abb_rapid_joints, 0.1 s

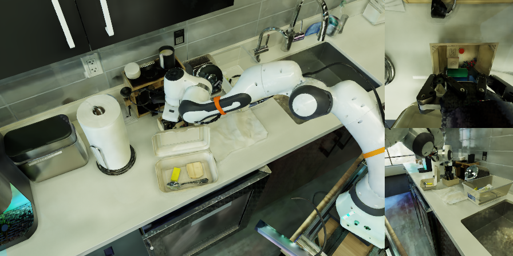R joints -2 67 34 -61 -37 118 -132, 732 233 26, 0 -1 -100, -28 -96 1, 76. Camera 106 758 1164, 42 -41 -81, -70 -72 0
MoveAbsJ [-2.2,66.7,34.3,-61.0,-37.0,117.7,-132.1], vmax, fine, tool0;
g_MoveTo 75.8;

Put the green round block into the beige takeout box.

MoveAbsJ [-2.0,67.1,34.3,-60.1,-36.9,117.4,-132.4], vmax, fine, tool0;
